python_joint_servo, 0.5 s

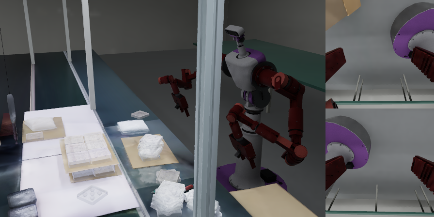R joints 157 -39 -125 -107 85 128 46, 321 -401 7, -38 1 -92, 1 -100 -2, 92. L joints 39 55 -54 -116 -70 129 -58, 308 411 10, -41 2 -91, -4 -100 -1, 92. Base. Camera 1297 1748 900, -33 -88 -34, -94 35 0
right.servo_j([2.740, -0.681, -2.178, -1.863, 1.488, 2.238, 0.805])
right.gripper.move(0.092)
left.servo_j([0.672, 0.952, -0.940, -2.027, -1.230, 2.244, -1.007])
left.gripper.move(0.092)
base.move(0.000, 0.000, 0.000)

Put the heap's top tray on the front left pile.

base.move(0.005, -0.024, 0.000)
